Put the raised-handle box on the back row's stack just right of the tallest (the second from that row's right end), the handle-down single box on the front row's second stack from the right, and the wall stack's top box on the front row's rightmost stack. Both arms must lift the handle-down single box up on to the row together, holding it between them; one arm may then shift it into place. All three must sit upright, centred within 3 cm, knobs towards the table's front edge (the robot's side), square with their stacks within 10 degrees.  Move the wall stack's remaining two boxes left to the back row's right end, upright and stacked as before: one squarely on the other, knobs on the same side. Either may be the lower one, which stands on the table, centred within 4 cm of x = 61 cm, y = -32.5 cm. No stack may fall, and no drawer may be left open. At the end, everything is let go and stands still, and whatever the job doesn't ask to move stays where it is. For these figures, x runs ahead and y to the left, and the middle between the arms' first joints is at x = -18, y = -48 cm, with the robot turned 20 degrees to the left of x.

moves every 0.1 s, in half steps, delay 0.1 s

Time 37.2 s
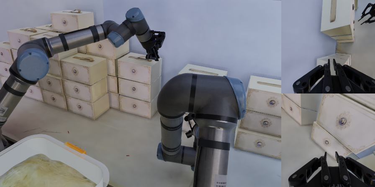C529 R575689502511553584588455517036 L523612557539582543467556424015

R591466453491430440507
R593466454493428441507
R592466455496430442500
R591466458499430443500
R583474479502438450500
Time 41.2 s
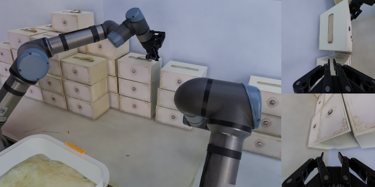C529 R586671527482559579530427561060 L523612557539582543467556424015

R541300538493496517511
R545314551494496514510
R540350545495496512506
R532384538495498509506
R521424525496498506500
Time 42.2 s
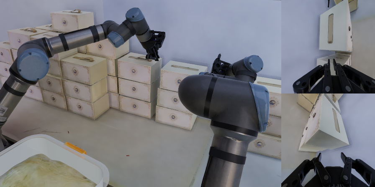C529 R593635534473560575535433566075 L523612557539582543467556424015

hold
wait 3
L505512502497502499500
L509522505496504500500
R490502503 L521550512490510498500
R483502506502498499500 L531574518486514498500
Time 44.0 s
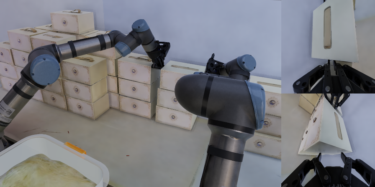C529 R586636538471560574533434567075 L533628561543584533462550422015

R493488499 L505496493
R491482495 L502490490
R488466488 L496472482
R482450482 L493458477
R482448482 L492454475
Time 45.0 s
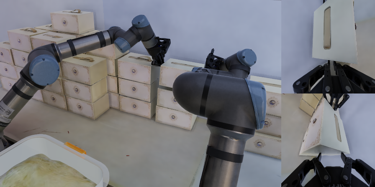C529 R584629535472561574533434567075 L532623558542584533462550422015

R491492500 L501490493
R493492499 L501492493
R494494501 L501492493
R494494501 L502492495
R494494501 L502494495
R494494501 L502494495
R492494502 L502494495
R492494502 L502494495
R494494501 L502494495
R494494501 L502494495
R494494501 L502494495
R494494501 L502494495
R488490495 L499490489
R484484490 L497484481
R475470472 L488470466
R466458459 L480458450
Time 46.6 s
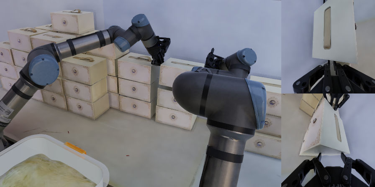C529 R583628534472561574533434567075 L531622558542584533462550422015

R454438433 L467440427499502498500
R442424415 L455424408
R431408396 L444408390
R423400384500500500500 L436398378
R409394382 L421394376499504498500
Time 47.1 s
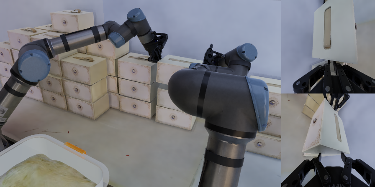C529 R578619524472561574533433567075 L526613548542584533462550422015

R396392384 L410392379
R375396401500502500500 L389396396
R357402418 L373400413
R339416450 L355414446499504498500
R328428477 L342428473
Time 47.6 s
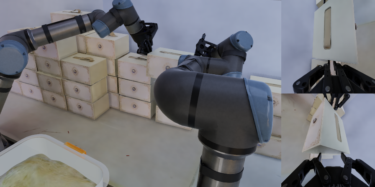C529 R563604508473561575534433566075 L511598532543584533461550422015

R320446510501500502500 L335446505
R316460534 L333462531499504498500
R318474556 L335476554
R321484570503500501500 L336486569
R323490580 L339492577499504498500
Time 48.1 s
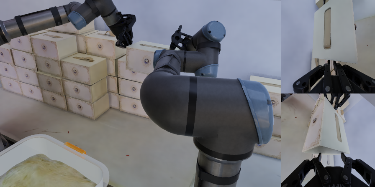C529 R538597510474561575535434566075 L486590534543584532460550423015

R324494586 L340496583
R326496590501502502500 L341498585
R324498591 L342498587501504497500
R324498591 L340500587
R324498591 L340500587502504499500
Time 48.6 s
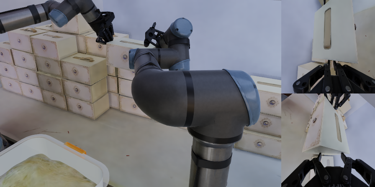C529 R513596522475561575536433566075 L462590548543584531459549423015

R324496591 L342500587
R327496592 L342500587500504500500
R326498590502500499500 L342500587
R326498590 L342502587
R326498590 L342502587499504498500
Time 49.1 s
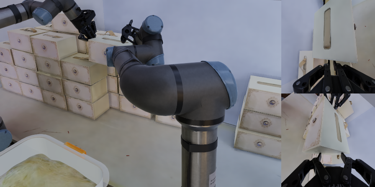C529 R489597536475561576536433565075 L438590562543584531458550424015

R326498590 L342502587
R332504589501502502500 L348506586
R340510587 L356512584
R364522582 L380524579
R384532577 L402534573
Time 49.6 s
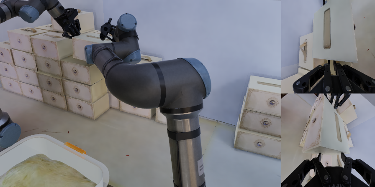C529 R465597550476560576537433565075 L414590576544584531458550424015

R415538559 L433540555
R441540543 L457542539
R461536526 L477538522
R473530513 L491532509
R481518507 L498522501
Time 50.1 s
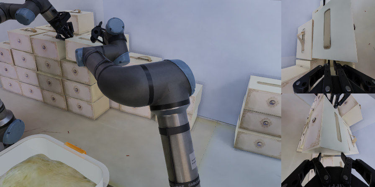C529 R454603559477560576537433565075 L403596585544584531458550424015

R486510503 L501514497
R488506499 L505508496
R488502499 L505504496
R488500499 L505502493
R488500499 L504502494
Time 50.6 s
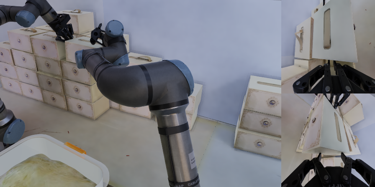C529 R454605559477560576537433564075 L403598586544584531458550424015

R488498499 L505500493
R487498497 L505500493
R489498496 L506500495
R489498496 L506500495
R489498496 L506500495
R489498496 L506500495
R489498496 L505500493
R487496497 L505500493
R491496495 L501502497
R493496495 L496506500
R495496494 L491508504
R496496493 L486510507
R499496494 L477492503
R500496496 L469472495
R497496499 L452434479
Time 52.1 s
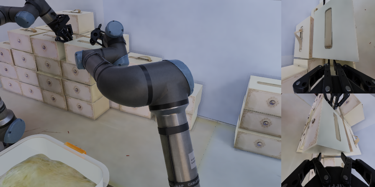C529 R453606559476560576537433565075 L401599586545584530458550424015

R494496501 L440400465
R484498508 L425380434
R473500513 L415374408
R463502520 L417386394
R456506524 L421400385
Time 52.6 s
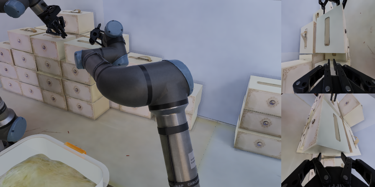C529 R452605560476560576537433564075 L392586580545584530458550424015

R453506527 L438426401
R451508528 L451446419
R451508528 L469466446
R452508526 L481480467
R460506522 L491488482
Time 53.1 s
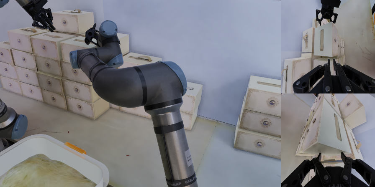C529 R446606563476560576537433564075 L383575566545584530458550424015

R466506517 L496494491
R486504507 L498496496
R501504497
R530502479
R555500462
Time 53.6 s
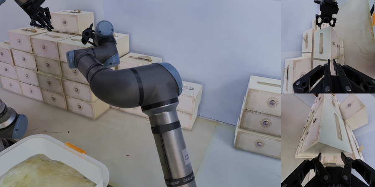C529 R442607565476560576537433564075 L382573564545584530458550424015

R571486427
R579476397
R571470385
R562468381
R547472401
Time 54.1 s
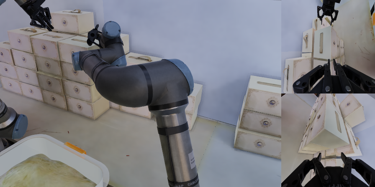C529 R451605555476560576537433565075 L382573565545584531458550425015

R535478421
R522486449
R514490469
R505494484
R503496492
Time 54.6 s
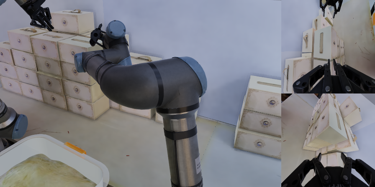C529 R456602544476560576537433565075 L382573565545584531458550424015

R500496496
R501498497
R499498498
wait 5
L500500500500500500540
L500500500500500500540
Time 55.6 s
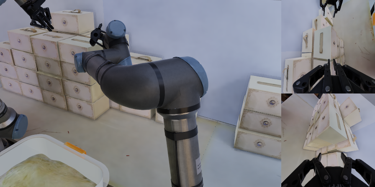C529 R457602543476560576537433564075 L382574565545584530458550424015

L500500500500500500540
L500500500500500500540
L500500500500500500540
L500500500500500500540
L500500500500500500536
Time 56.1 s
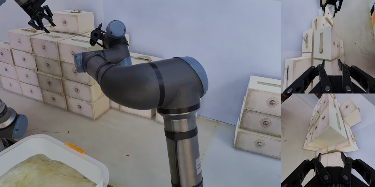C529 R457602543476560576537433564075 L382574565545584530458550424053

L500500500500500500533
L500500500500500500530
L500500500500500500520
L500500500500500500507
hold
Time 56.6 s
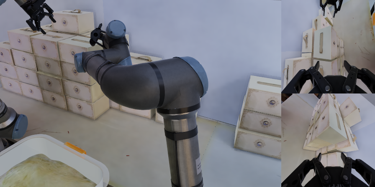C529 R456602543476560576537433564075 L382574565545584530458550424088

hold
hold
hold
hold
hold
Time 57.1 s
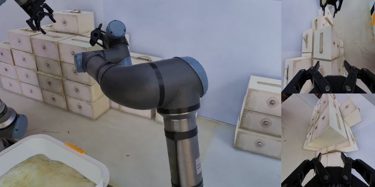C529 R456602543476560576537433564075 L382574565545584530458550424087

hold
hold
hold
hold
hold
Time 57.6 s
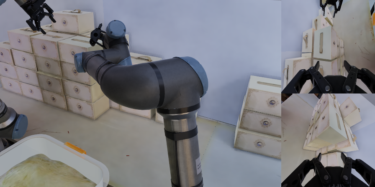C529 R456602543476560576537433564075 L382574565545584530458550424087

hold
hold
hold
hold
hold
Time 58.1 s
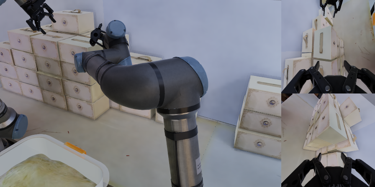C529 R456602543476560576537433564075 L382574565545584530458550424087

done
